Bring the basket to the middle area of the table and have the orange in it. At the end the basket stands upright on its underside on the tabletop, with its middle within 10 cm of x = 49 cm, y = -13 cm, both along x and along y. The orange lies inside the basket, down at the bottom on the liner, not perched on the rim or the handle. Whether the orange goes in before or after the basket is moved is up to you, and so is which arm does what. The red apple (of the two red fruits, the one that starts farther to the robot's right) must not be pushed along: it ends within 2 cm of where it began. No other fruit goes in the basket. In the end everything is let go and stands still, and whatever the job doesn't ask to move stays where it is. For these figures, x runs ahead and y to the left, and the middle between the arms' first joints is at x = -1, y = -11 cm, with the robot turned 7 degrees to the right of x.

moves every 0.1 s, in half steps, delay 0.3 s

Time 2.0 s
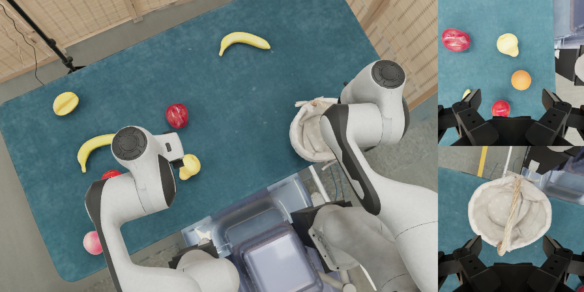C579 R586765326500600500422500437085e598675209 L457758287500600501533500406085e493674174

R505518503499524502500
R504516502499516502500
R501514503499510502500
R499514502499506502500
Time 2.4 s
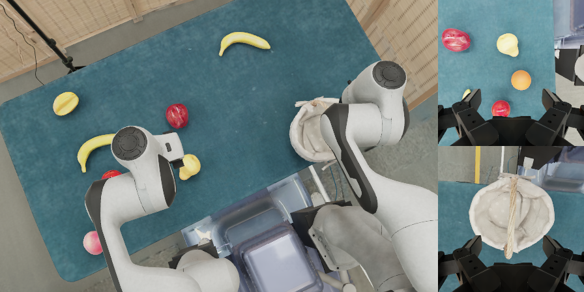C579 R588766326501600500413501450085e596675209 L457758287500600501533500406085e493674174

R499512502
R499514502
R499512502
R499510502
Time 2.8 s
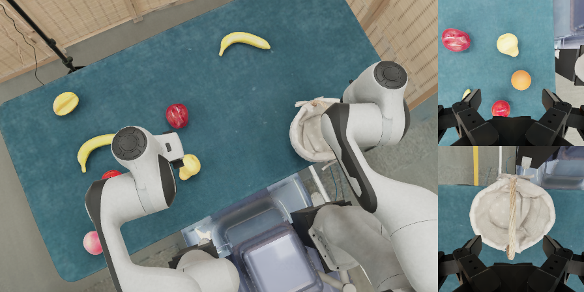C579 R588766326500600500412501453085e595675210 L457758287500600501533500406085e493674174

R499504502
hold
hold
hold
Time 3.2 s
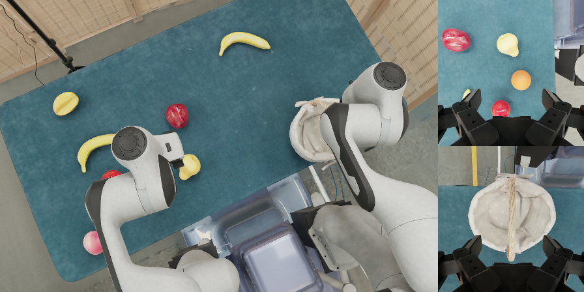C579 R588768326500600500411500454085e594675210 L457758287500600501533500406085e493674174

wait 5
R501514498500500500463
R502532496500500500463
R502550496500500500464
R501564494500500500480
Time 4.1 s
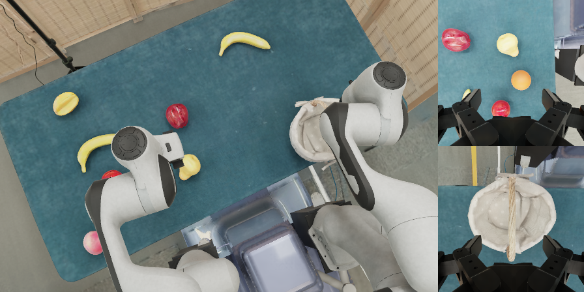C579 R588768327500600500411500455085e594675210 L457758287500600501533500406085e493674174

R501552494498498499494
R499534493
R498518495
R499508497
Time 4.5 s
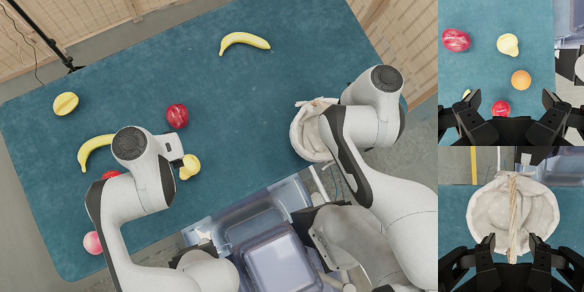C579 R588773327500600501411500455048e594674212 L457758287500600501533500406085e493674174

R499506497
R500506496
R500506496502498501460
R500506496502498501460
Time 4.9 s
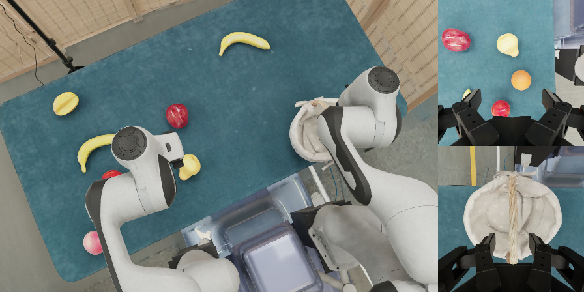C579 R588776327500600500411500455048e594673214 L457758287500600501533500406085e493674174

R500504496500498500460
R497500496500498500469
R496498498500498500484
R498498499500498500488
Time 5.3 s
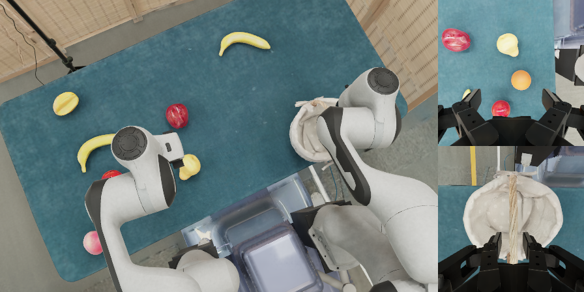C579 R589776327500600500411500455024e594673214 L457758287500600501533500406085e493674174

R498498499502498501488
R498498499502498501488
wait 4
R501480498
R501462498
R503442499
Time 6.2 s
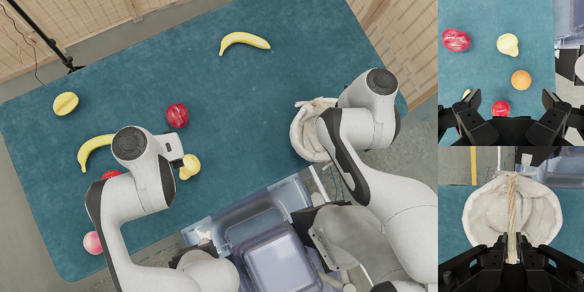C579 R588777326500600500411500454012e594673213 L457758287500600501533500406085e493674174

R504426497
R504436497
R505454498
R505472498
R506484496494502499490
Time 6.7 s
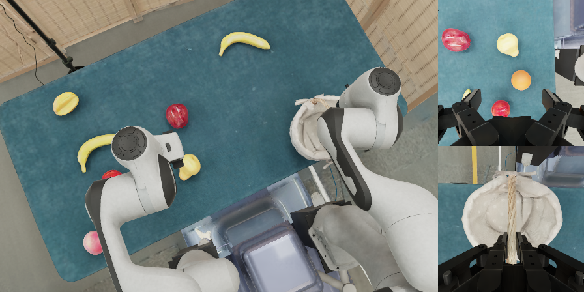C579 R588772326500600502412501453012e594674211 L457758287500600501533500406085e493674174

R506488496494502499490
R506486496494502499490
R506488501
R507490504
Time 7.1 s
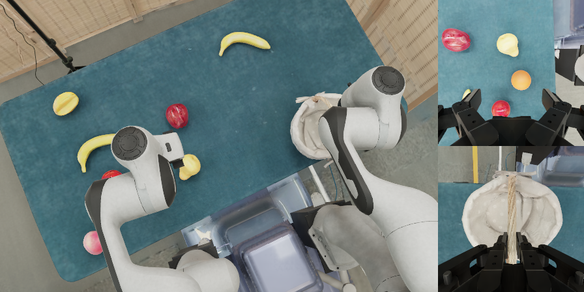C579 R587769326500600502412501453012e594676208 L457758287500600501533500406085e493674174

R507496504
R507500504
R507504504
R507504504
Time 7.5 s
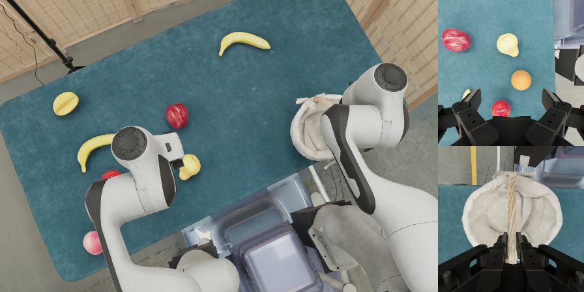C579 R587767326499600501411499454012e594676209 L457758287500600501533500406085e493674174

R505504503
R504504502
R503502504
hold
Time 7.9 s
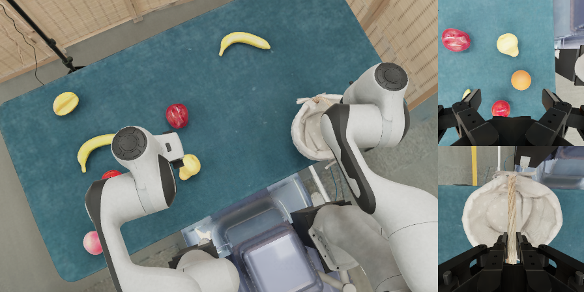C579 R588767326500600500411500454012e594675209 L457758287500600501533500406085e493674174

hold
hold
hold
hold
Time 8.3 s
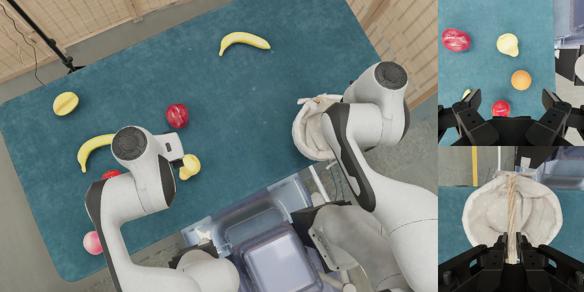C579 R588767326500600500411500454012e594675210 L457758287500600501533500406085e493674174

hold
R479500503502498501490
R459500506502494501490
R430500510502488501490
R405502516502484501490
R405504516501484503490
R397504518500484504490
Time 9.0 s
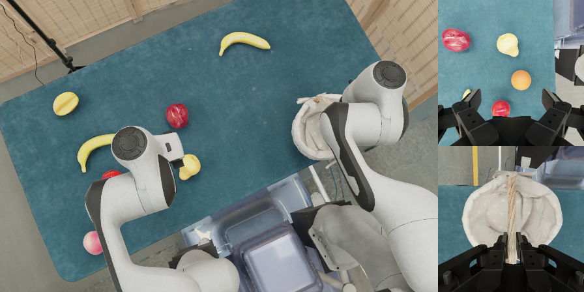C579 R587767327501600500412501453012e594675210 L457758287500600501533500406085e493674174

R395506519499484506490
R396504520498484508490
R390506519498484508490
R388504518498484508490
